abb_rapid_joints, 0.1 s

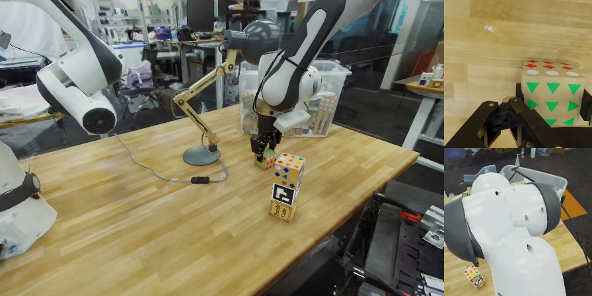R joints -19 32 6 -124 -7 157 2, 540 -122 38, 0 0 -100, 19 98 0, 56. Camera 241 478 452, 56 -66 -50, -77 -63 -2
MoveAbsJ [-18.9,32.2,5.6,-124.3,-7.2,156.6,2.3], vmax, fine, tool0;
g_MoveTo 56.4;

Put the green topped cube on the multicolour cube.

MoveAbsJ [-19.3,25.8,6.7,-127.4,-6.2,153.3,1.5], vmax, fine, tool0;
g_MoveTo 16.3;
